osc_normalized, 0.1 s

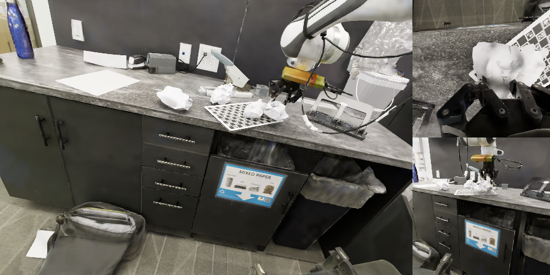R 726 -110 89, 18 -1 -98, 34 94 5, 44. Camera 32 367 358, 82 -24 -52, -18 -97 18

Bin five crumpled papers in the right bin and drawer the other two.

[-0.004, 0.002, 0.029, 0.000, 0.000, 0.000, 0.90]
